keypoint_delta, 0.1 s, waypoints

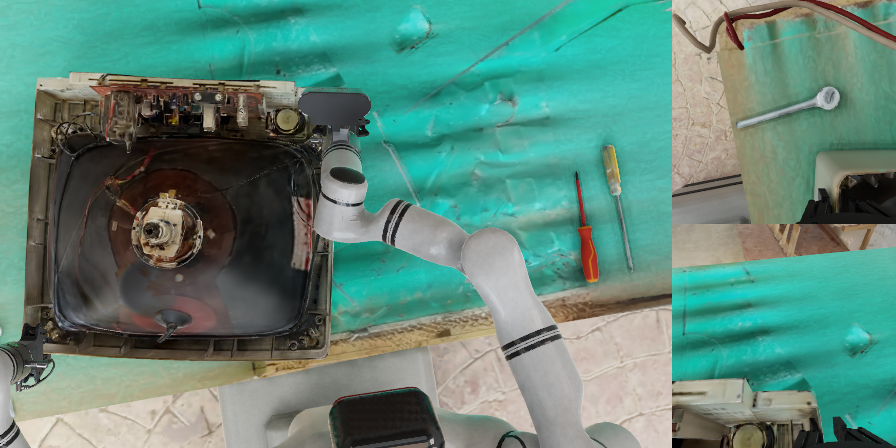R 112 1333 286, 7 85 53, 100 -6 -3, 18. L -357 1349 -91, 3 100 6, 2 -6 100, 18. Camera 1449, 8 99 8, 100 -8 0

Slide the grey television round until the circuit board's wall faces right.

R509503500516498505507494506 L505505518501495512501500522
